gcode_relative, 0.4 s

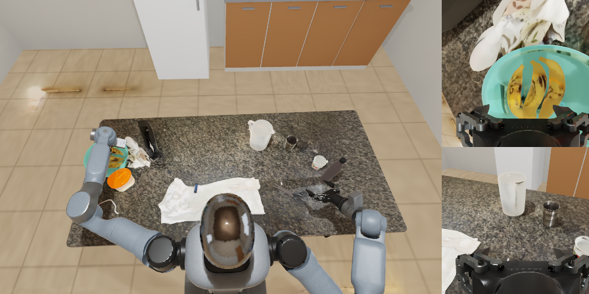R 294 -443 229, 74 34 -58, 39 -92 -4, 103. L 609 637 122, 31 35 -88, -95 19 -26, 103. Camera -91 16 1280, 51 -2 -86, -4 -100 -1

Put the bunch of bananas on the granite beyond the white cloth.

T2 G91 G1 X14.1 Y-7.7 Z-10.6 A3.5 B2.7 C-2.2 S103.2
